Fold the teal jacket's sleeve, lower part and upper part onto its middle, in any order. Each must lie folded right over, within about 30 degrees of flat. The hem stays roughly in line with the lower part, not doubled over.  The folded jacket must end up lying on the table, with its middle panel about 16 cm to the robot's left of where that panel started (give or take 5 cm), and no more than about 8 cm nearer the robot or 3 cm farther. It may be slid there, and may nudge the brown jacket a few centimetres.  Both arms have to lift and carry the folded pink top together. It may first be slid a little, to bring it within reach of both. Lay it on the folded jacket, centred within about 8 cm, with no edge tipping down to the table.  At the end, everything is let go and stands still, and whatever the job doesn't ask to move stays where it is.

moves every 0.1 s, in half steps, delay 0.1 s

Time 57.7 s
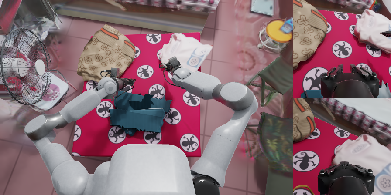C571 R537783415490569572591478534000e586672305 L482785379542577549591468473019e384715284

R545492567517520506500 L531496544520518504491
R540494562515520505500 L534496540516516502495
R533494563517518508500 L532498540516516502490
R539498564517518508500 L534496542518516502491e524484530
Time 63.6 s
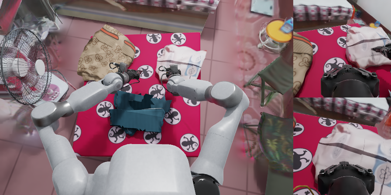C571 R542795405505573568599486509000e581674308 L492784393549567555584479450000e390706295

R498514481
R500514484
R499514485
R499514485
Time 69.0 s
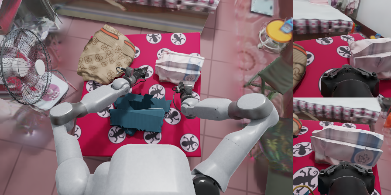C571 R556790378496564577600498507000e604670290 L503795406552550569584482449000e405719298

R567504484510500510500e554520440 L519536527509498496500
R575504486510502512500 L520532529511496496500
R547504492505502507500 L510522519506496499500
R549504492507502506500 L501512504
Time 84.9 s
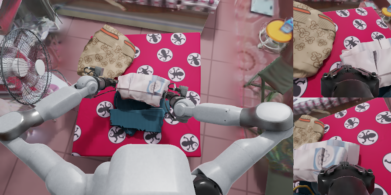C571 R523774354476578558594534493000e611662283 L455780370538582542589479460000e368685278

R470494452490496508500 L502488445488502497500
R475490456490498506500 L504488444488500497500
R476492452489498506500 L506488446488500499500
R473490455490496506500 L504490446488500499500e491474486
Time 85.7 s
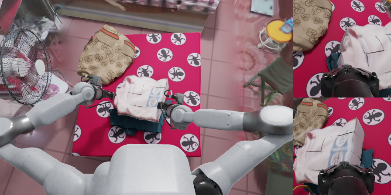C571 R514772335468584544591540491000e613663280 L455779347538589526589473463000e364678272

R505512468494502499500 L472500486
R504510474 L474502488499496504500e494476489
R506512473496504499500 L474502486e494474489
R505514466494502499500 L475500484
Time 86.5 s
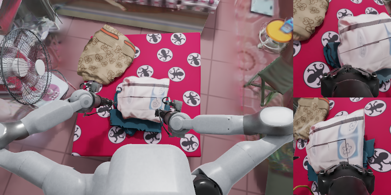C571 R511773325467585542591540491000e613665280 L452780337537590523589473464000e361675267

R510512484494504499500e508514492 L480500500
R509508488 L481500502
R509508488 L479500502
R509508488 L479500502
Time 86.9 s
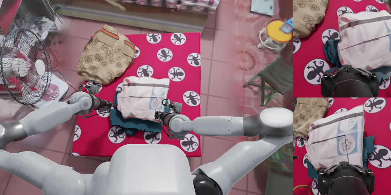C571 R510774323467585541591540490000e614666280 L451780334537590523589473464000e361672266

R510510490 L480500506e500484498
R511510494 L481498512e502484502
R513510499 L482498515
R513508499 L484498515
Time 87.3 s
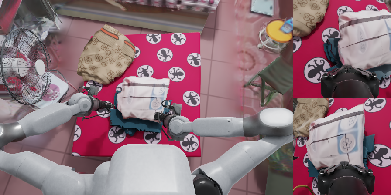C571 R510774322467585541591540490000e614666279 L451780333537590523589473464000e361671266

R515508499 L484498515
R510506500 L484498515
R506504501 L487498512
R504502501 L492498507
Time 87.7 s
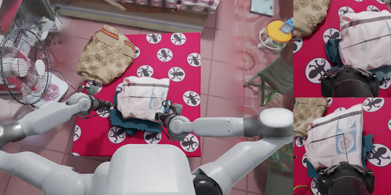C571 R511775322468586540591539488000e614666279 L450780334536590524590473465000e361671266

L495498505
L497500503
hold
hold
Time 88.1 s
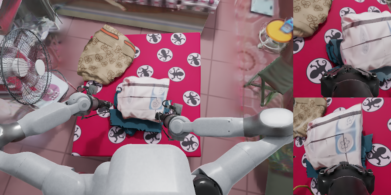C571 R512775322468586540591539488000e615666277 L449780335536590525590474465000e361671265

hold
R523506517502494500500 L499508512499496494500
R546510535504488501500 L499516522501492486500
R561512548506488501500 L494524527503490484500
R561510548508488502500 L492526525503490484500
R563512547508490502500 L493528521502490484500
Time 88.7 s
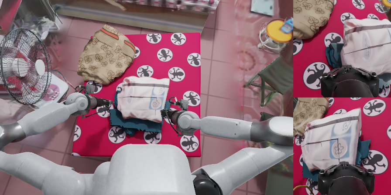C571 R521777329463584539591541500000e620666269 L450783341545584530588464470000e361673265

R559512546506490501500 L494530519501492486500
R550520542504492499500 L497532514499496494500
R540526540504492499500 L500534508
R521544525 L505534507
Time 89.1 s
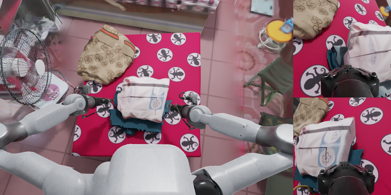C571 R531781337459582539591541508000e622667264 L449788345549581532587459473000e361676267

R509558516 L503536505
R496562509 L503536505
R498556510 L503532503
R498538508 L502522502
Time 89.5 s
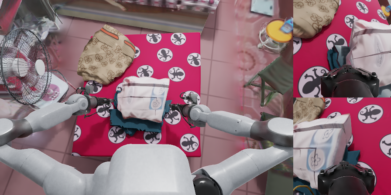C571 R532793340459582539591541508000e620670271 L450795346549581532587459473000e364678271

R485520505 L515516497
R471508504 L528512496
R475502503 L524508493
R479500503 L522502495
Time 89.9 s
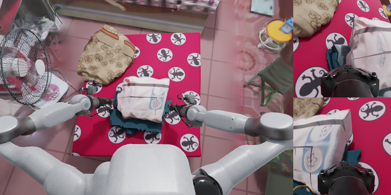C571 R529796340459583539591541508000e617672275 L453797346548582532587459473000e365679274

R479500503 L519502496
R479498503 L522500495
R481498502 L518500494
R481496502 L518500494
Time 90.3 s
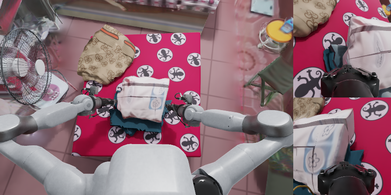C571 R527796341460583539591540507000e615672278 L455797346548582532588459474000e366679276

R482496500 L518500494
R480496500 L522498493
R475496501 L526498492
R478494499 L525496491
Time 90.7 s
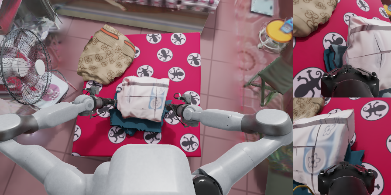C571 R526797341461583540592540507000e615672279 L455798347546582533588461474000e367680276

R480494498 L523494489
R480492498 L523494489
R482492498 L523496489
R482492498e502506498 L523496489
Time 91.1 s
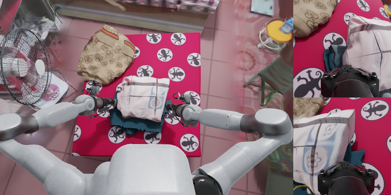C571 R526797341461583540592540507000e614673279 L455798347546582533588461474000e367680277

R482492498 L523494489
R484492498 L521494490
R486492499 L521496490
R486492499 L521496490
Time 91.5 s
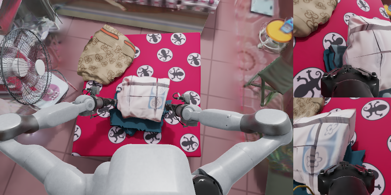C571 R525797341461583539592540507000e615673279 L455798347546582533588461474000e367680277

R486492499 L521494490
R486492499 L521494490
R486492499 L521496490
R486492499 L521496490
R486492499 L521496490
R486492499 L521494490
R486492499 L521494490
R486492499 L521496490
R486492499 L521496490
R481478485495506505500 L519480496492512498500
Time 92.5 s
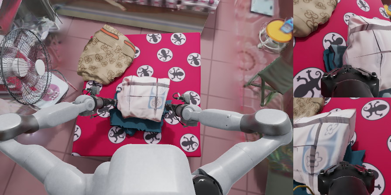C571 R526797341461583539592540507000e615673279 L455798347546582533588461474000e367679277

R477464474489514506500 L518466502486520499500
R469456466486516507500 L515454518488520499500
R466452468486516507500 L512456519488520499500
R464466467490508506500 L502470498490512498500
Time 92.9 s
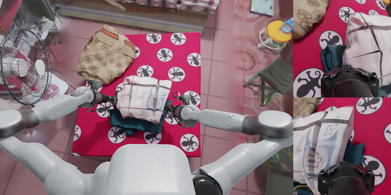C571 R524792334465587535591541489000e616672277 L456792346548586516585458467000e369676280

R459476471497500505500 L489482483494504499500
R462488467495498503500 L483492464492502498500e494472490
R463494463493498503500 L478498458492500500500e494468490
R463494463495498503500 L475500458491500502500
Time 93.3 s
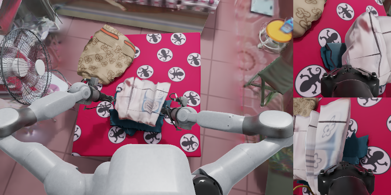C571 R517789328463587532590542487000e615671278 L452790342549587512584457468000e368672279

R465496462495498503500 L477500456492502500500
R466498460493498503500 L474500459494500501500
R467498462493498503500 L474500461494500501500e493476484
R478498479 L485500474e504470501
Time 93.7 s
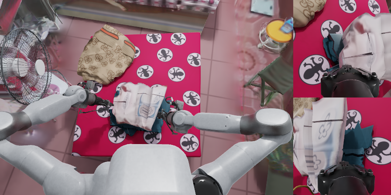C571 R511789321462588528589543486000e614672280 L447790335548587508584456470000e366669275

R484508488502500500500 L491512486502500500500
R487518493508500500500e492524510 L492522488506500499500
R490512490e496518507 L495516487
R495512495507500497500 L498518491505500497500e503494503
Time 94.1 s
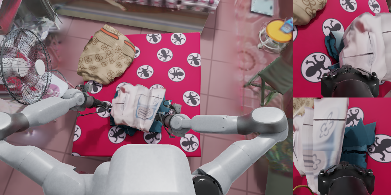C571 R510791319462587530589543487000e612675282 L446792334548587510584457468000e366667274

R495514503513500497500 L500518498511502496500e503494503
R494516499511498498500 L499520494511502498500
R497508497 L499512494
R498504502506498499500 L501510494504500499500
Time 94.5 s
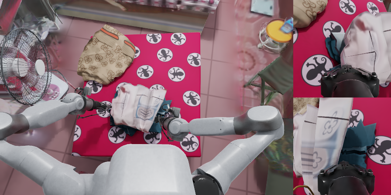C571 R510794320464586536590542490000e610677285 L446794335550585517583458465000e366667274

R498506508513498499500e484498519 L502510500509500498500
R499508504513500497500e478498524 L502512500509500496500
R499506506511498496500 L502512500509500496500
R497504503509498498500 L502510500509500498500
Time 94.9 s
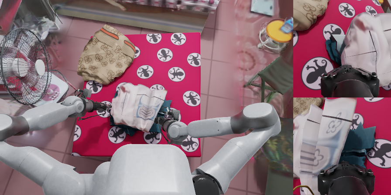C571 R510795322465583543591541494000e608677287 L446796337552582524583459462000e365669273

R500502502 L501508494
L500506492
R495498503 L499504494
R495498503 L499504494
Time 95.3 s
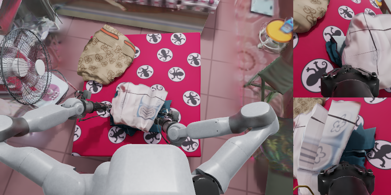C571 R510796322466583545591541494000e607678288 L446796337552581526582459461000e364669272

L499504494
L499504494
L499502496
hold
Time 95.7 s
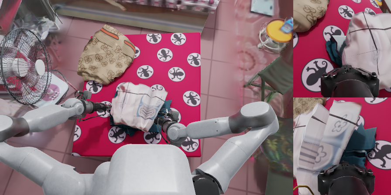C571 R510795322466582545591541495000e607678288 L446797336552581525582459461000e364669272

hold
hold
hold
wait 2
R503498505503494515500
